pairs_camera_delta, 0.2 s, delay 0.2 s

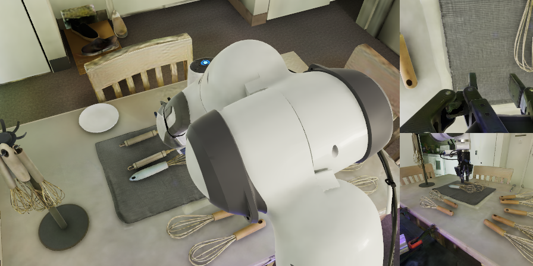R 31 65 1032, 5 63 78, -26 -74 62, 41. Camera 958, 0 -63 -77

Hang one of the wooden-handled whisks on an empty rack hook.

position x=+64 y=+13 z=-8 rotation rx=+0.4 ry=+0.8 rz=+0.5 grip=+1
